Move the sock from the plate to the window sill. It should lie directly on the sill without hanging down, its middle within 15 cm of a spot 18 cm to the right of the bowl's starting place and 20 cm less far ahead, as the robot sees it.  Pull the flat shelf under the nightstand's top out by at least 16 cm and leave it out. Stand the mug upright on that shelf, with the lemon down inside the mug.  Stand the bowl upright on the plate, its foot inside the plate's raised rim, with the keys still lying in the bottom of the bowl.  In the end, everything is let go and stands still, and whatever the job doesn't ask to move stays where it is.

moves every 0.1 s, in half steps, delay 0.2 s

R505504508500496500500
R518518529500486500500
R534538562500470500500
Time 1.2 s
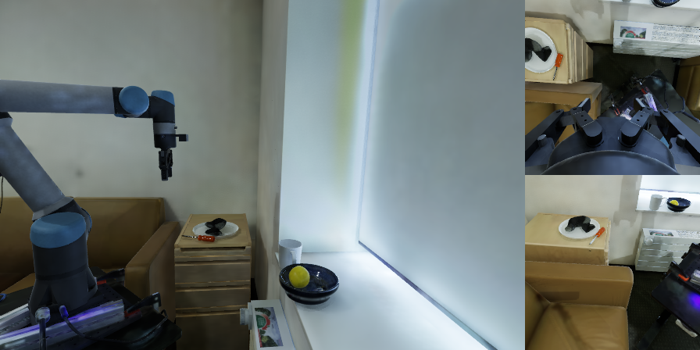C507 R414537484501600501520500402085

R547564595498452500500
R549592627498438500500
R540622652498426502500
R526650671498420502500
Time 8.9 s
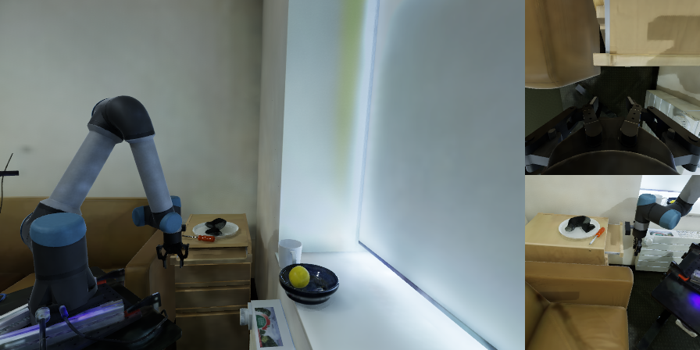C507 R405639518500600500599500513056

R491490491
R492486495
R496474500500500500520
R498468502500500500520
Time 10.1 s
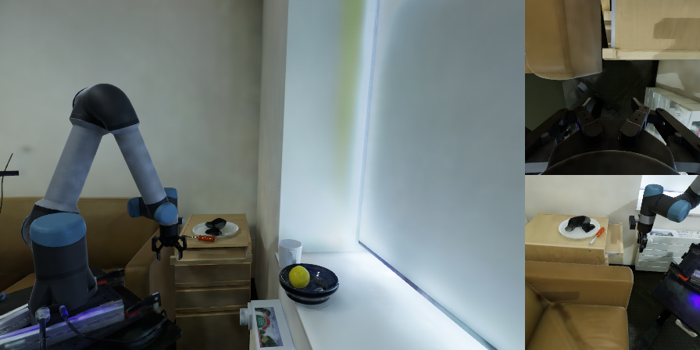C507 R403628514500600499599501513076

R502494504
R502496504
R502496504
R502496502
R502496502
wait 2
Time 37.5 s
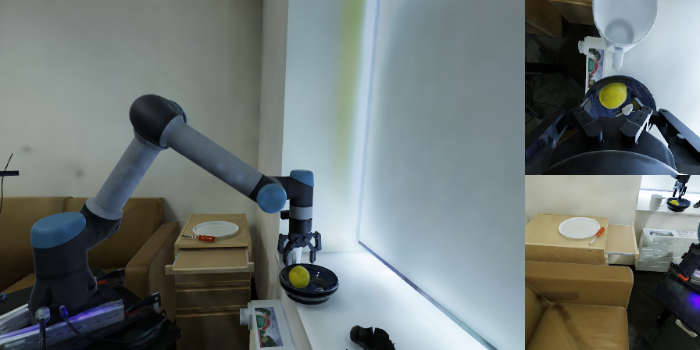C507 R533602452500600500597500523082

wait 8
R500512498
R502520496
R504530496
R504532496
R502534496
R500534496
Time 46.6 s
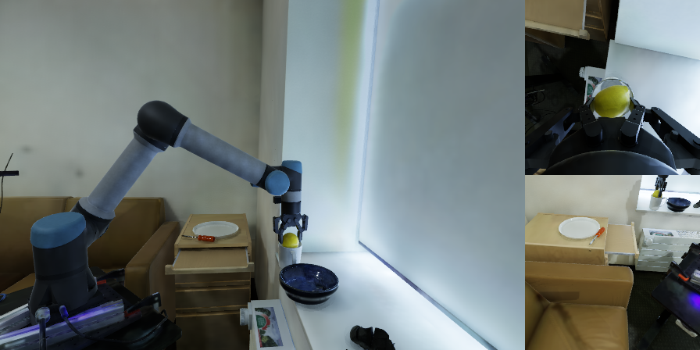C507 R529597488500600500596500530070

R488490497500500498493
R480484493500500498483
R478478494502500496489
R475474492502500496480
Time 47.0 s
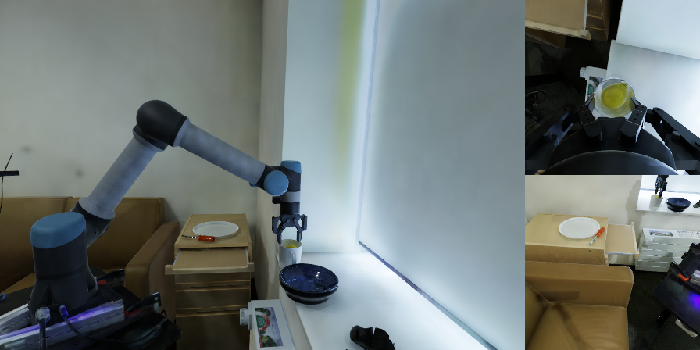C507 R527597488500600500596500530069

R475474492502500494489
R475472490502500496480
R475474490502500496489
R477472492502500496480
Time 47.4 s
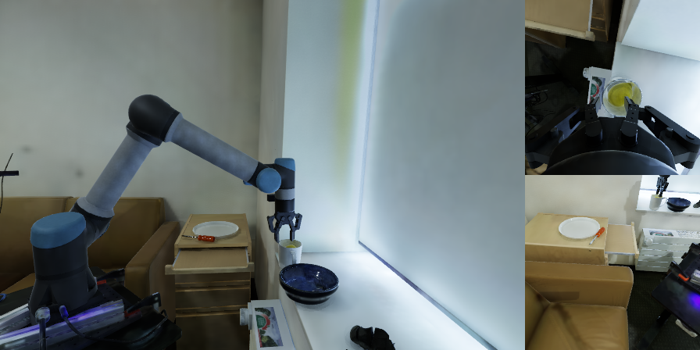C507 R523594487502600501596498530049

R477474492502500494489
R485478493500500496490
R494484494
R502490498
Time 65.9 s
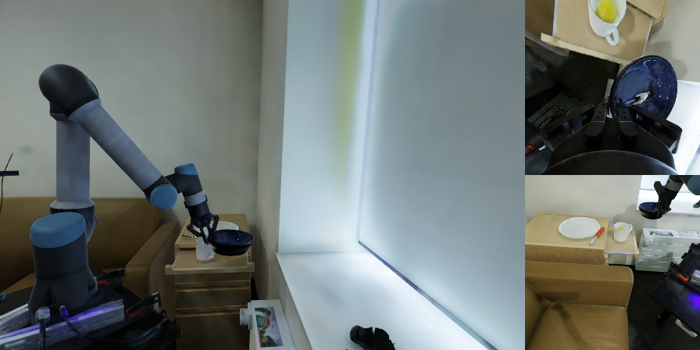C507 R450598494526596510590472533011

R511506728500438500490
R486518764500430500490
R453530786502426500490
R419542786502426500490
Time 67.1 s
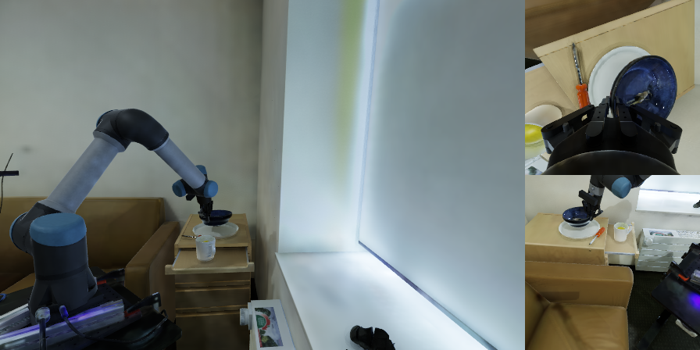C507 R428608593509595529527469591011

R498506500
R498506500
R498506500
R500504500
hold
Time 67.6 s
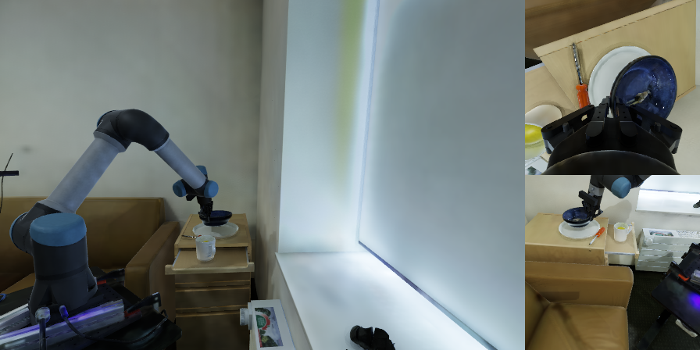C507 R428608593508595529527470591011

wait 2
R500508500
R500518500
R500526500
R500530500
R498530498
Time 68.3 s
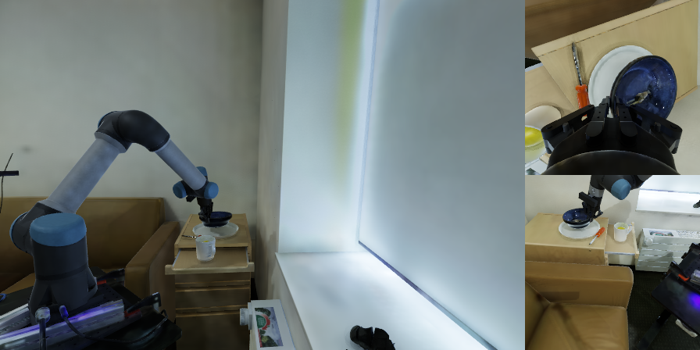C507 R428610593508595529527470591011

R498528498
R498524498
R498520498
R498512498
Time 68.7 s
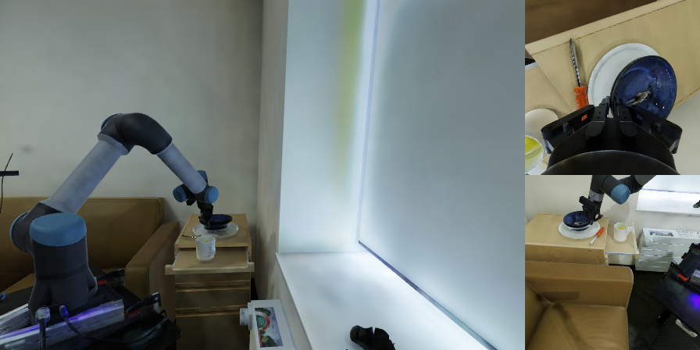C507 R428615593508595529527470591011

R498506498
R498504498
R498504498
R498502498500500500514
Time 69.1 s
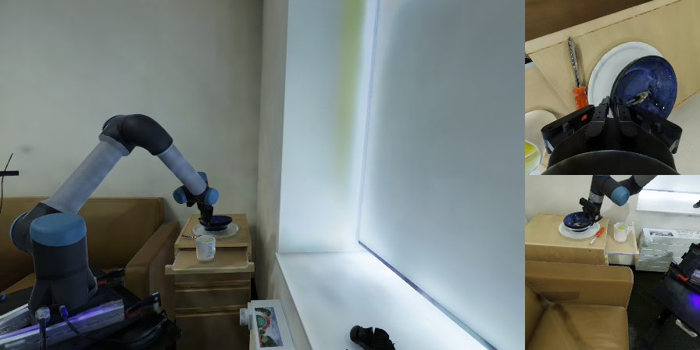C507 R428616593508595529527469591011

R498502498500500500505
R498502498500500500523
R500500498500500500516
R500492496500500500515
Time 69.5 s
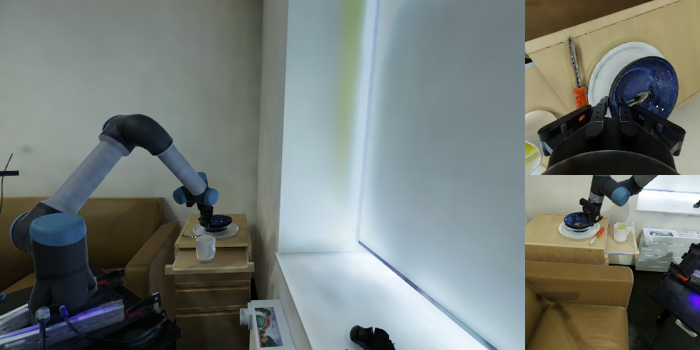C507 R428617593508595529527469591019

R498486496500500500505
R498476494
R499470492
R499464492
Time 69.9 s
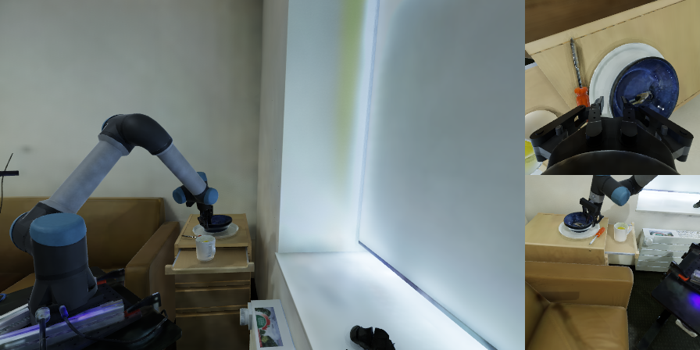C507 R428616593508595529527470591034

R501462492
R501462492500500498510
R501462492500500498510
R499462492502500500523
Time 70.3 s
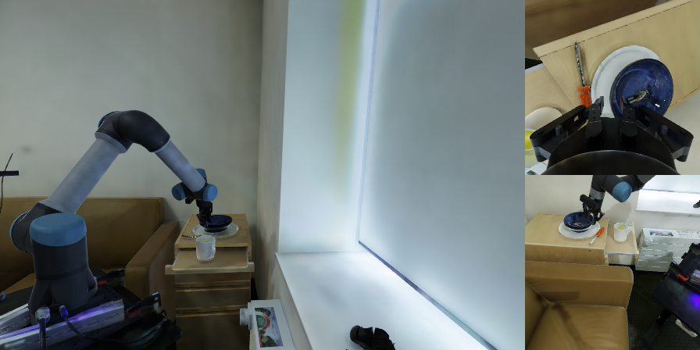C507 R427611591508595529527470591034

R499462492502500500514
R499462490502500500527
R501462492500500498516
R501462492500500498527
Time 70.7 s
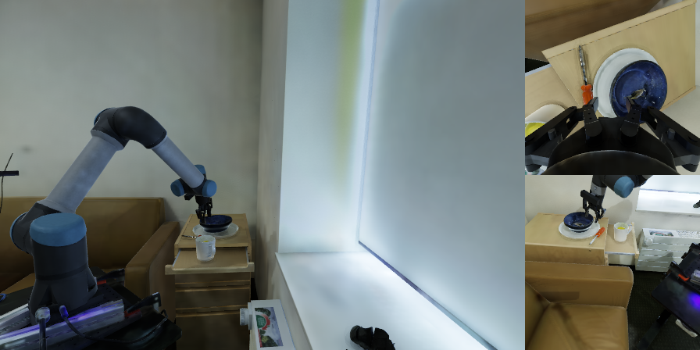C507 R426606590508595529527470591057

R501462492500500498515
R502472494502500500513
R502482496
R504490498
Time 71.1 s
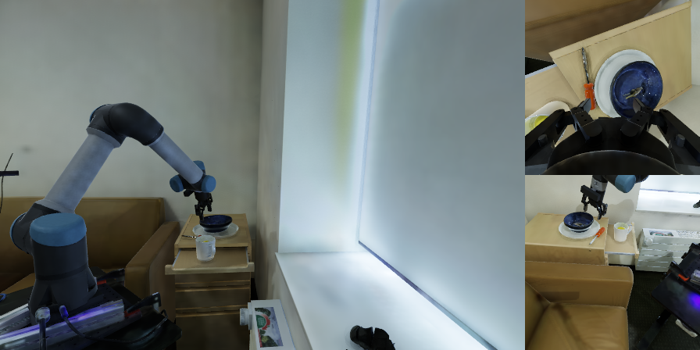C507 R426601589508595529527470591084

R504490500
R504490500
R502494500
R502496500
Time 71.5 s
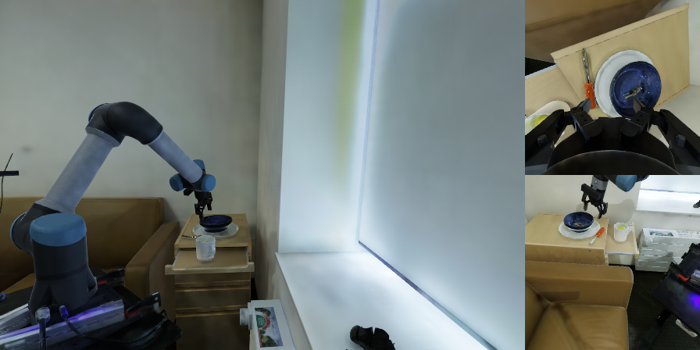C507 R426600588508595529527469591085

hold
hold
hold
hold
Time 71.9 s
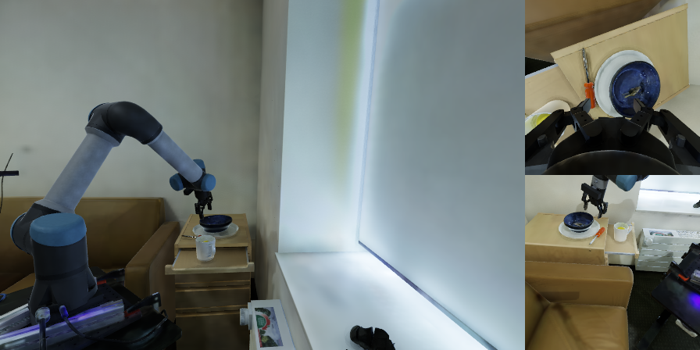C507 R426600588508595530527469591085

hold
hold
hold
hold
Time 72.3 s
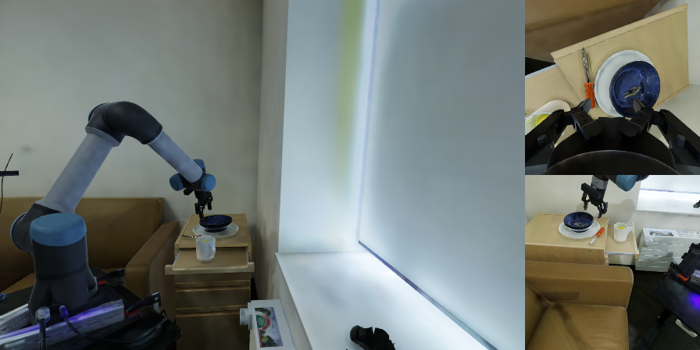C507 R426600588508595530527469591085

hold
hold
hold
hold
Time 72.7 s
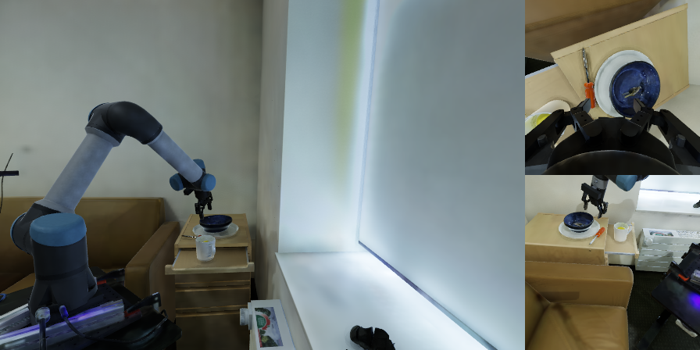C507 R426600588508595530527469591084

done
